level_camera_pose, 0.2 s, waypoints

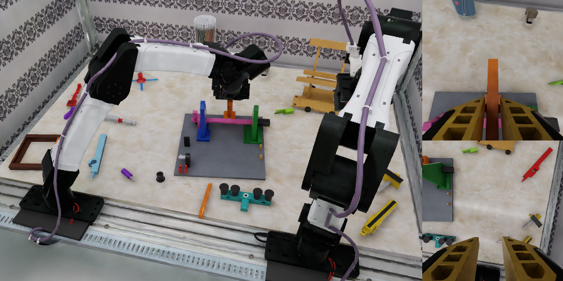R 302 506 614, 3 91 41, 100 -1 -6, 25. L 53 634 848, 4 71 71, 100 0 -7, 16. Camera 755, 0 70 71, 100 1 0
R576627403503591541600499494025 L513658462504571571600500493016

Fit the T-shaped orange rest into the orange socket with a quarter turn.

L513661462504571570600501493000
